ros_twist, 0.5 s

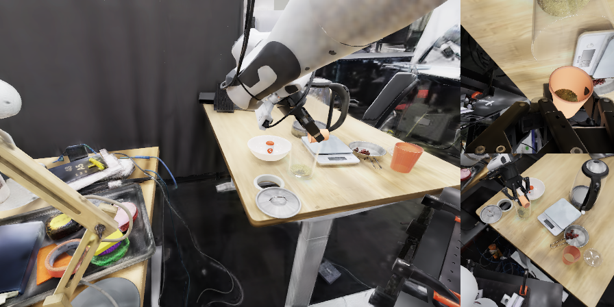R 493 -56 140, -44 -50 -75, 73 -69 2, 38. Camera 216 540 411, 65 -59 -48, -67 -74 -1

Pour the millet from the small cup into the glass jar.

twist: {linear: {x: 0.009, y: 0.009, z: 0.004}, angular: {x: -0.34, y: 0.32, z: -0.01}}
gripper: {position: 0.000}
